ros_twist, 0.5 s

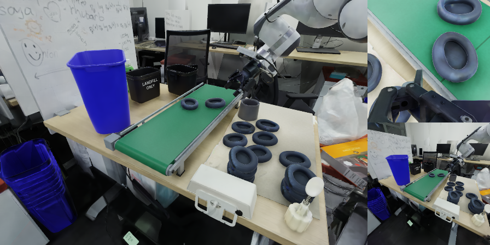R 741 -116 142, 22 68 -70, 95 -30 1, 89. Camera 180 481 465, 72 -45 -53, -53 -85 0

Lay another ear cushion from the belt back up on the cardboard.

twist: {linear: {x: 0.029, y: -0.003, z: 0.007}, angular: {x: -0.02, y: 0.03, z: 0.03}}
gripper: {position: 0.089}
